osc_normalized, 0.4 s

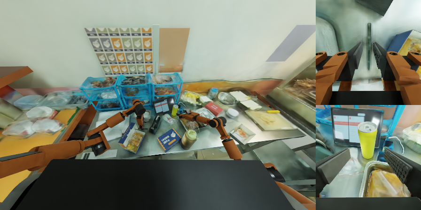R 581 -215 112, 71 41 -57, 49 -87 0, 71. L 471 139 28, 1 0 -100, -100 1 -1, 24. Base. Camera 56 -1 770, 69 0 -73, 0 -100 1

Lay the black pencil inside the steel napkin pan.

[0.000, 0.000, 0.000, 0.000, 0.000, 0.000, -1.00, -0.001, 0.009, -0.024, 0.003, 0.003, 0.002, 0.29, 0.000, 0.000, 0.000]
